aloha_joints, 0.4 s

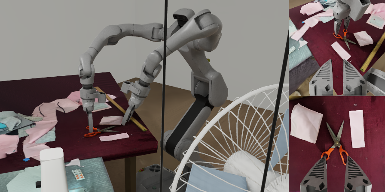R joints 48 -21 -131 -63 6 33 55, 571 -137 37, 0 0 -100, 35 94 1, 82. L joints -82 42 150 -126 -110 26 7, 462 77 130, 24 -34 -91, -82 -57 0, 46. Base. Camera 1247 1398 828, -53 -78 -34, -83 56 0
[-1.436, 0.738, 2.614, -2.192, -1.918, 0.458, 0.116, 0.39, 0.845, -0.370, -2.283, -1.094, 0.111, 0.573, 0.960, 0.69, 0.000, 0.000, 0.000]

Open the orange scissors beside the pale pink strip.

[-1.436, 0.738, 2.614, -2.192, -1.918, 0.458, 0.116, 0.40, 0.839, -0.368, -2.284, -1.073, 0.128, 0.559, 0.975, 0.69, 0.000, 0.000, 0.000]
